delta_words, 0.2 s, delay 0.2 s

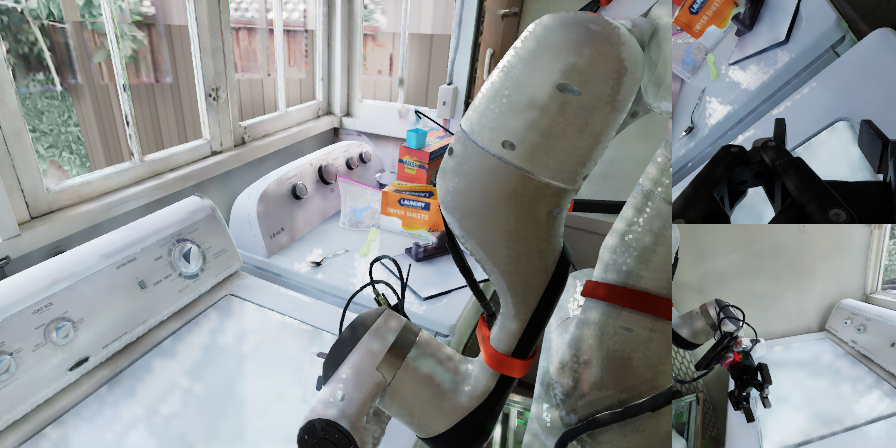R 92 537 594, 30 41 86, 53 68 -50, 57. Camera 606, 0 44 90, 100 0 0

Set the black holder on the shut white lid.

R right 12 up 7 away 64 tipnear 6 cw 3 tipright 5 open 1
